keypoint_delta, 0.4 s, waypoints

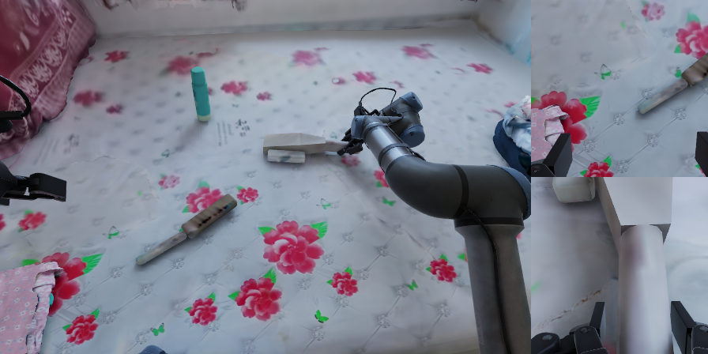R 310 813 906, -64 76 8, 14 1 99, 50. L -394 428 336, -5 88 47, 99 0 11, 87. Camera 841, 1 74 68, 100 -2 0

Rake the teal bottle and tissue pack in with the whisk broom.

R492497474506500539494499458
